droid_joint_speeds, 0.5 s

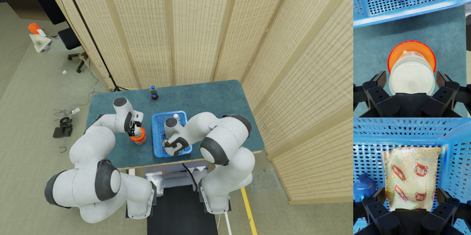R joints 13 7 25 -154 -8 160 86, 319 14 55, 0 0 -100, -100 -8 0, 85. L joints -16 -21 19 -155 10 135 48, 385 269 191, 0 0 -100, -99 13 0, 85. Camera -117 -3 1205, 49 -2 -87, -6 -100 -1

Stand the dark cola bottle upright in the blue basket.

[-0.12, -0.48, -0.03, -0.20, 0.51, -0.24, -0.62, 0.00, -0.01, -0.11, -0.06, 0.25, -0.02, -0.35, 0.06, 0.03]
